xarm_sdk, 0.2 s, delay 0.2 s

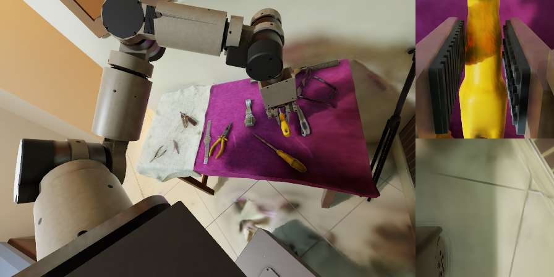R 335 -337 -271, 34 -2 -94, -1 -100 2, 76. L 593 269 60, 0 0 -100, 71 -71 0, 17. Base. Head 49 69. Camera 327 41 579, 12 62 -77, 62 -65 -43
right.set_servo_cartesian([334.5, -337.0, -271.0, 178.7, -19.8, 0.0])
right.set_gripper_position(850)
left.set_servo_cartesian([593.1, 268.9, 59.8, -179.9, 0.0, 45.1])
left.set_gripper_position(193)
base.move(0.0, 0.0, 0.0)
head.move(49.5, 69.1)

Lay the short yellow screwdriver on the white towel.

right.set_servo_cartesian([334.4, -337.1, -271.0, 178.6, -19.8, 0.0])
left.set_servo_cartesian([590.1, 275.2, 64.7, -180.1, 0.0, 44.9])
left.set_gripper_position(0)
